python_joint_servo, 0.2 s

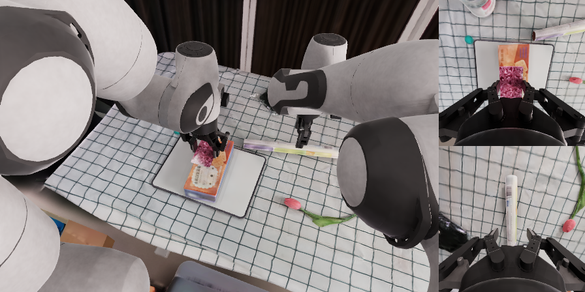R joints 25 36 -2 -98 2 134 52, 621 10 88, 0 -1 -100, -97 -26 0, 68. L joints 16 -1 -18 -150 -2 149 -49, 438 236 122, 1 -1 -100, 8 -100 1, 52. Camera -3 0 795, 55 24 -80, 40 -92 -1
right.servo_j([0.428, 0.632, -0.040, -1.710, 0.028, 2.338, 0.903])
right.gripper.move(0.068)
left.servo_j([0.281, -0.015, -0.312, -2.612, -0.032, 2.609, -0.864])
left.gripper.move(0.052)

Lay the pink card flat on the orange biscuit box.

left.servo_j([0.274, 0.020, -0.318, -2.586, 0.011, 2.601, -0.932])
left.gripper.move(0.013)
